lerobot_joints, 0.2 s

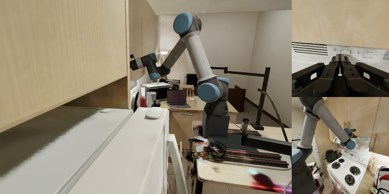R joints -209 -64 115 -206 -53 -15, 707 -73 741, 92 17 -35, 17 -98 0, 1. Camera 254 1135 883, 19 -95 -26, -98 -19 0
{"j1.pos": -209.2, "j2.pos": -64.3, "j3.pos": 115.4, "j4.pos": -205.7, "j5.pos": -53.5, "j6.pos": -15.4, "grip.pos": 2}

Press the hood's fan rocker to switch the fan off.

{"j1.pos": -209.3, "j2.pos": -64.3, "j3.pos": 115.5, "j4.pos": -205.9, "j5.pos": -53.4, "j6.pos": -15.4, "grip.pos": 0}
